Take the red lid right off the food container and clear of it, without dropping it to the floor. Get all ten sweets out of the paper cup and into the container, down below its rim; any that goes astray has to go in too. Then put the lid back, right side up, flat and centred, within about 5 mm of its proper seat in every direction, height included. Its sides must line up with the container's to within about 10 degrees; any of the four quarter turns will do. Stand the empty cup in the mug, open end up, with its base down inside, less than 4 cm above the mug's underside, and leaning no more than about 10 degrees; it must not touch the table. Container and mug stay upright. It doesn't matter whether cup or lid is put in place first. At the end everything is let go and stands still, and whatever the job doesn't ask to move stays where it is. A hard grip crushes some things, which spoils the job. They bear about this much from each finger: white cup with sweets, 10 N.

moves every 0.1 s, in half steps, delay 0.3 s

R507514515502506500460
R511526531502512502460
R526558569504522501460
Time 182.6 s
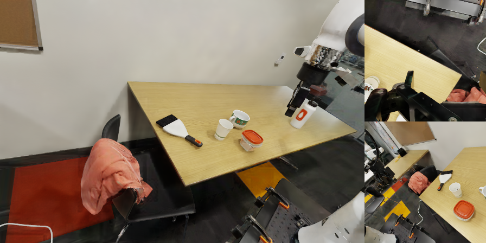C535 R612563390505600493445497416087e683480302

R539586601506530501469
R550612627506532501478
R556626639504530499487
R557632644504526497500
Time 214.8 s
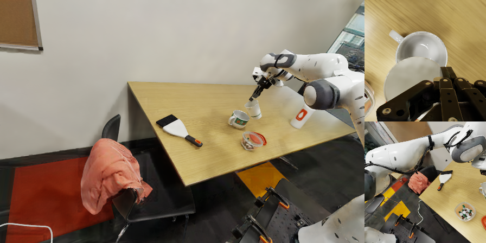C535 R650618525489598515540490591003e647533396

R499498492
R499500492
R499500492
R499500492
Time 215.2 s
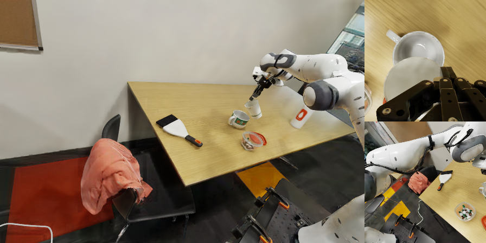C535 R650617526489598516539489591003e648534397

R499500492
R499500492
R499498494502502510497
R498498498506504521497
R501492506514508548497
R502484514524512571497
R507482519530514592497
R509480517533516600497
R505500515532516590497
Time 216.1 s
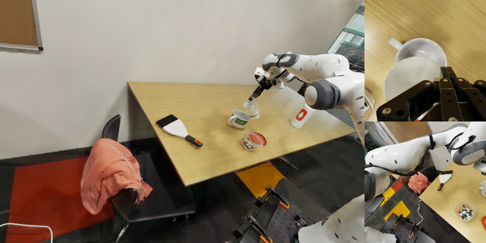C535 R648618527472594521544493590003e652533397

R500522514527516575497
R494554511518512548497
R488578510511508527497
R488588510506504511497
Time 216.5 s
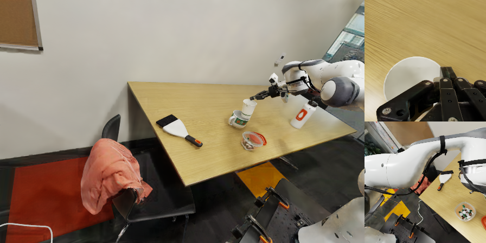C535 R651617529434566536551504586003e665533397

R492584515505504503497
R500566522504506501497
R506552525504506499497
R510536525504506499497
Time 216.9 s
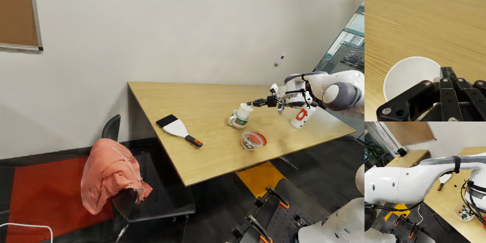C535 R649629527427557539551508585003e670538398

R512524524506506499497
R512514524506506499497
R512512522504506499497
R512510520504506499497
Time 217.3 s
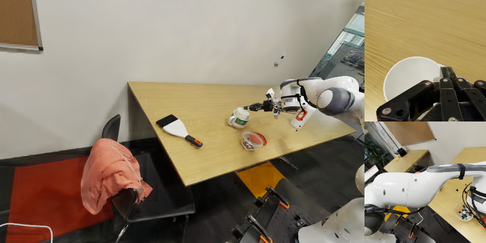C535 R648635528427557539551508585003e670543399

R511510518504506499497
R511508518504506499497
R511508518504506499497
R509508515
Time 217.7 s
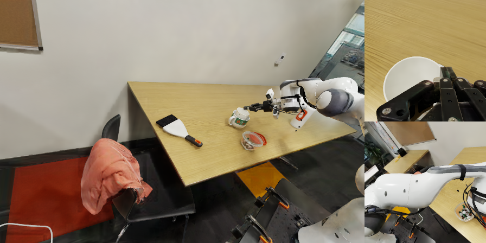C535 R648636528427557539551507585003e670545399

R508506511
R503502506
hold
hold
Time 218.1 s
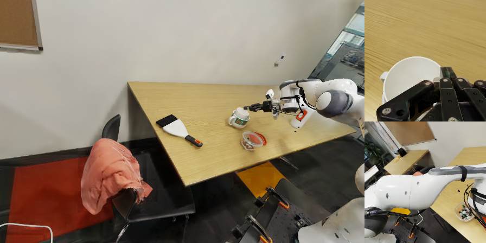C535 R649637530428556541553506584003e671546399

hold
hold
R499502496
R499502496
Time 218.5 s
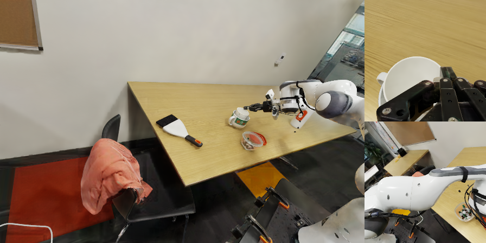C535 R649637531428555542554505584003e671547399

R499502496
hold
hold
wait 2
R500500498498500500533
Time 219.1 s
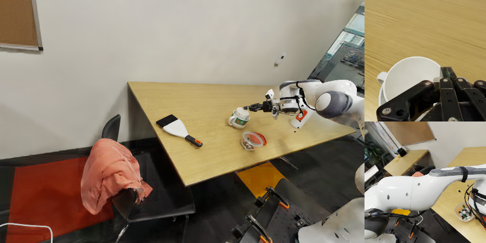C535 R649637531429556542554505584003e671547399

R500500498498500500533
R500500498498500500531
R500500498498500500522
R500498498498500500513
hold
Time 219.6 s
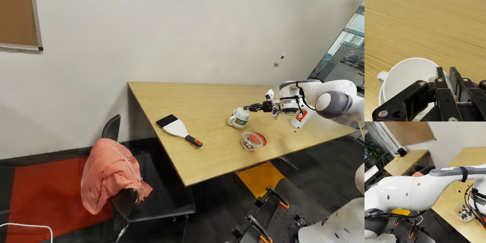C535 R649637530429556542553505584022e671547399

hold
hold
hold
hold
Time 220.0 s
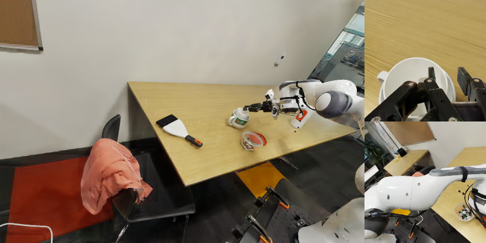C535 R649637530429556542553505584036e671547399

hold
hold
hold
R502490498
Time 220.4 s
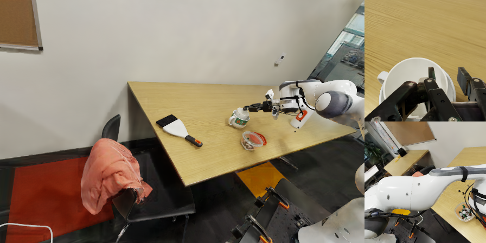C535 R649637530429556542554506584036e671547399

R502482498
R511462492500498498500
R517446483497496494500
R542450458492486475500
R560462437487478458500
R582500411479466435500
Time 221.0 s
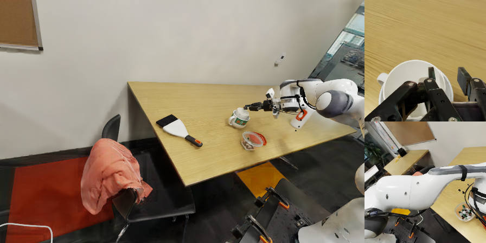C535 R650634531429557542554505584036e671545399

R594532395474456417500
R599570388470452408508
R597596388471450403508
R581610403473452413506
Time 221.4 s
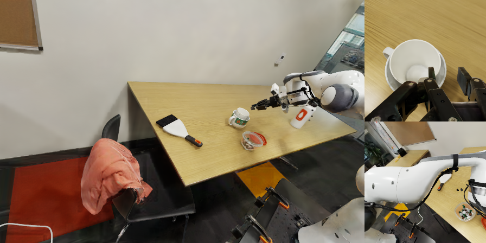C535 R663631522445579527541497591036e667537398

R570614421478456421500
R550596451487470445500
R534580472494480465500
R522552488497488482500
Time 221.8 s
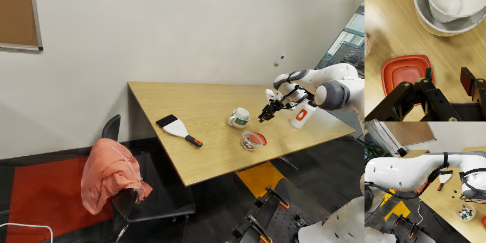C535 R677644507484599503516499599044e658535398

R516530497501492492500
R511516502501494496500
R503510506
R499510504
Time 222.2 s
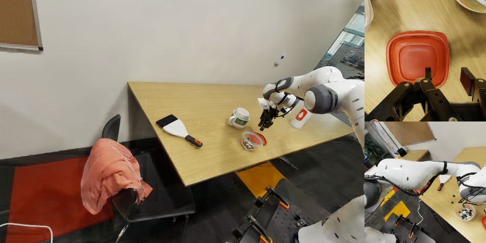C535 R680653503498600499509501600044e652538398

R497512505
R497512505
R496510503
R498508502
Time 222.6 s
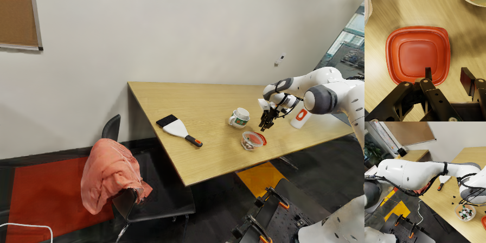C535 R681653503500600499509501600043e652538398

R498504502
hold
hold
hold
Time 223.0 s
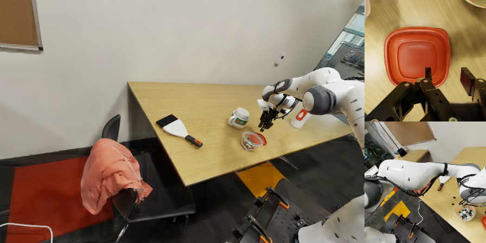C535 R681655503500600499507501600043e652539398

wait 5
R498510500
R498520502
R496542503
R495560505
R495564507
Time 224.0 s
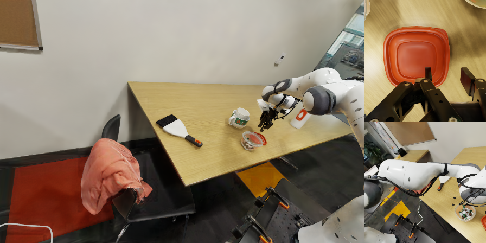C535 R681655503500600500506500600043e652540399

R497564509
R498548511
R498532511
R498516511
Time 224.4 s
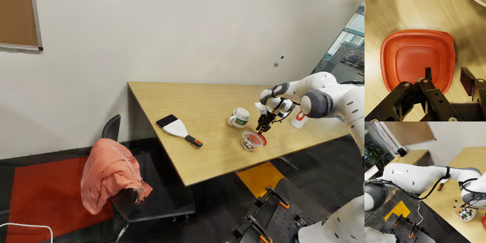C535 R680663503500600499505501600043e653544399

R496506511
R495506507
R495506505
R496506503
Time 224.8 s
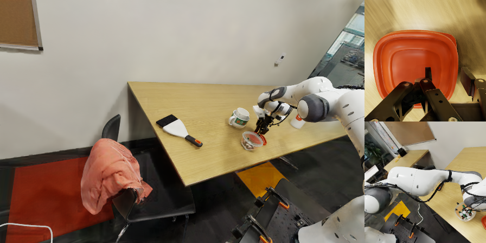C535 R681667503501600499504501600044e653548400

R496506503
R496506503
R496506503
R496506503
R496506501
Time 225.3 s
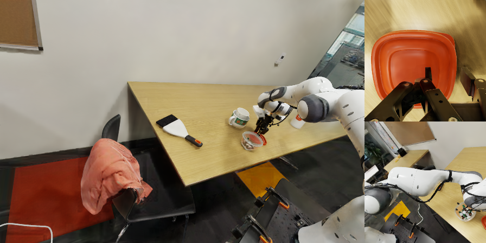C535 R681667504500600499505501600044e654548400

R496506501
R498506498
R498506498
R498506498
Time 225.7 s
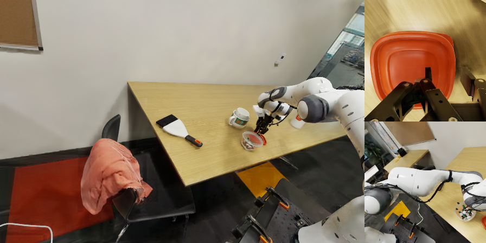C535 R680667504500600500506500600044e654549400

R498504498
R498504498
R498502498500500500474
R498498498500500500474
R497496496500500500477
R501496492498500500487
R501498492498500500493
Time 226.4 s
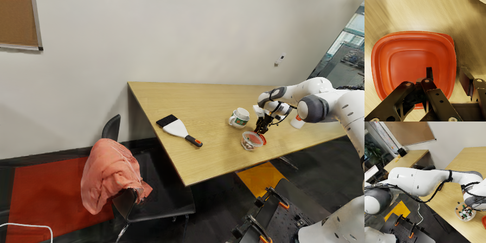C535 R680666505500600500506500600031e654549400

R501496492498500500493
R500480490498500500493
R500464490
R496420487
R493376485
R488330476498498500475
R483300460494498499490
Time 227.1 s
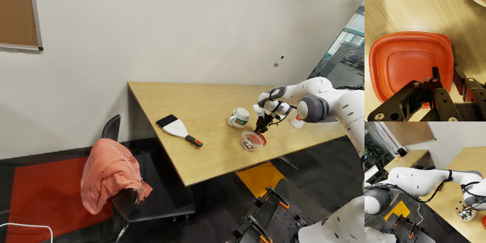C535 R680666505499600501506499600025e654547400

R473288436492492499490
R464290419489488498490
R446314396489480498490
R433338378487474498490
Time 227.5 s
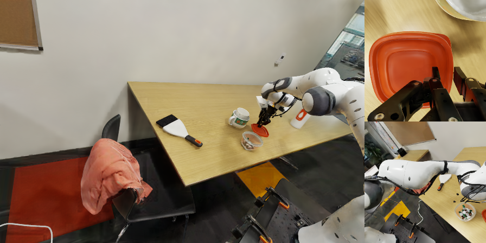C535 R677645509499600505506495600025e651535397

R420404363487466498490
R414458354488462500490
R431528366490464500490
R450576385493466497490
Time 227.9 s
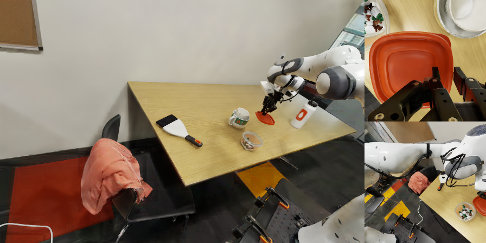C535 R666622503500600504496496600025e645518389

R475596411495474497490
R493596432498480498490
R504568455498486498490
R509542470500490500490
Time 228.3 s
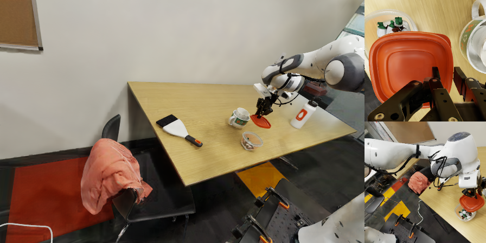C535 R654631489499600500482499598025e640511384

R509512480500494502490
R509492484500494502490
R508482486500494502490
R508480486500494502490
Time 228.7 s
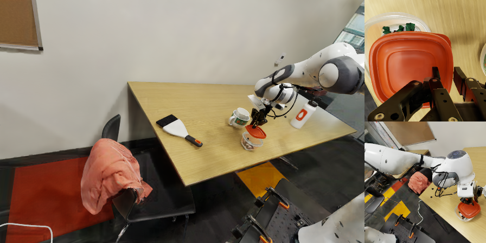C535 R653643485501600500479500598025e638514386

R506480485498494502490
R506480485498494502490
R506480485
R503482483
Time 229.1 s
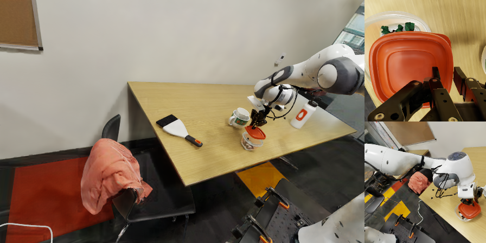C535 R654644486501600500479500598025e638514386

R501484484
R500490486
R500496490
R499500494
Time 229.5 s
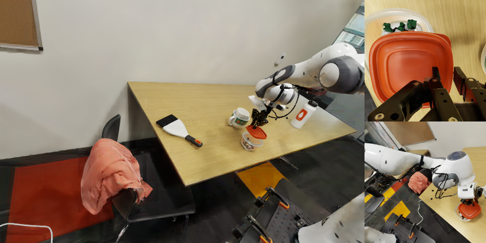C535 R654642485500600500477500597025e639513385

R498504498
R498504500
hold
hold
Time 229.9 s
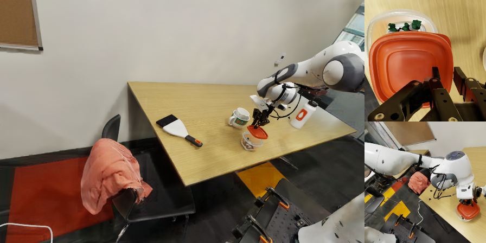C535 R655641484500600500477500597025e639512384

hold
R503502504
R503502504
R503502504
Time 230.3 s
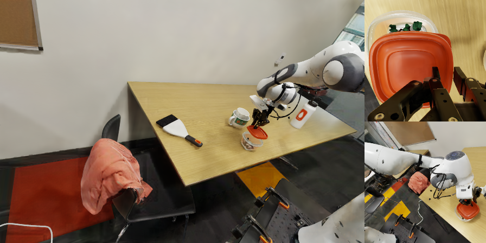C535 R654641483499600499477500597025e639512384

R503502504
R497504496
R490506490
R482514477
R474522466
R476524468
R483520474
R492510487506504501490
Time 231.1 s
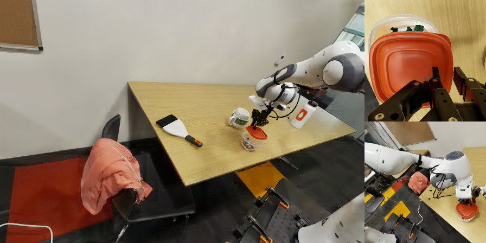C535 R652642481500600498475502597025e638512384

R497504494506506501490
R498500500508506501490
R498498502508506501490
R496498501506504501490
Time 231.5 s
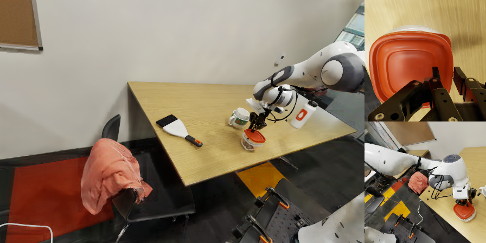C535 R650645478500600496475504597025e636512383

R496498501506504501490
R494496499505504503490
R493496497
R495494497
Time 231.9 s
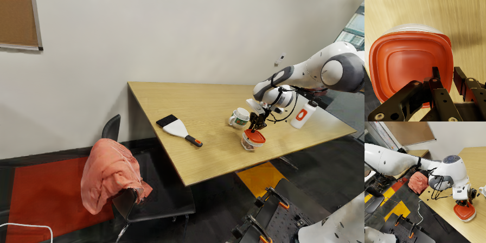C535 R651645478501600498475502597025e636511383

R498496498
hold
hold
hold
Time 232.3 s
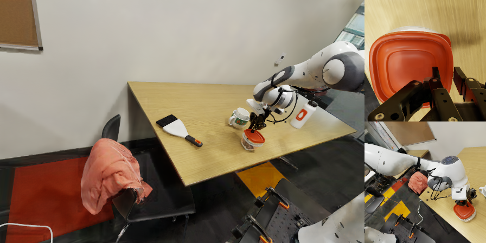C535 R650645478500600499477500597025e637511383

hold
hold
R502504502
R503506504
R501510504
